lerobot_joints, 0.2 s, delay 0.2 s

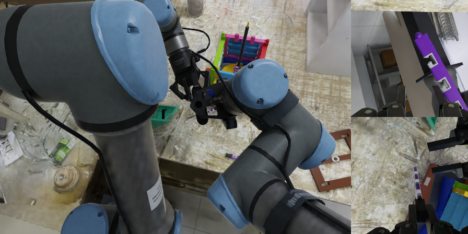R joints -33 -83 -133 -34 83 -58, 382 23 284, 29 21 -94, 87 35 34, 11. L joints -81 -121 -95 -112 69 7, 407 93 230, -72 -49 -49, 38 -87 31, 28. Camera 91 7 885, 36 21 -91, 23 -96 -13
{"right_j1.pos": -33.2, "right_j2.pos": -83.1, "right_j3.pos": -133.4, "right_j4.pos": -34.3, "right_j5.pos": 83.1, "right_j6.pos": -57.8, "right_grip.pos": 13, "left_j1.pos": -80.6, "left_j2.pos": -120.8, "left_j3.pos": -95.4, "left_j4.pos": -112.1, "left_j5.pos": 68.6, "left_j6.pos": 7.3, "left_grip.pos": 32}

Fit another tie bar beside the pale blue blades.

{"right_j1.pos": -35.2, "right_j2.pos": -80.6, "right_j3.pos": -131.3, "right_j4.pos": -40.3, "right_j5.pos": 84.1, "right_j6.pos": -52.3, "right_grip.pos": 0, "left_j1.pos": -81.6, "left_j2.pos": -118.2, "left_j3.pos": -97.8, "left_j4.pos": -108.5, "left_j5.pos": 69.0, "left_j6.pos": 12.6, "left_grip.pos": 32}
